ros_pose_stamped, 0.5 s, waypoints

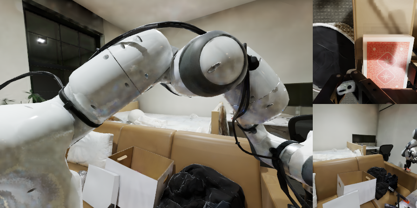R 393 -588 263, 0 0 -100, 6 100 0, 64. Camera -121 -304 721, 90 44 -8, 44 -90 -1
pose: {position: {x: 0.3926, y: -0.5882, z: 0.2627}, orientation: {x: -0.028, y: -1.000, z: 0.002, w: 0.001}}
gripper: {position: 0.0639}

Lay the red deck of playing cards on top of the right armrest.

pose: {position: {x: 0.3917, y: -0.5874, z: 0.2505}, orientation: {x: -0.028, y: -1.000, z: 0.003, w: 0.001}}
gripper: {position: 0.0239}
